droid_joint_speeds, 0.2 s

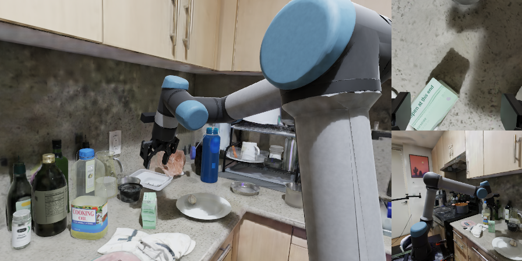R joints -202 -75 93 -128 -87 -13, 665 -115 218, 33 -8 -94, -16 -99 2, 66. Camera 83 460 475, 58 -80 -17, -80 -60 6

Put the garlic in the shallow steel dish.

[-0.28, 0.35, -0.34, 0.46, -0.06, -0.40, 0.22]
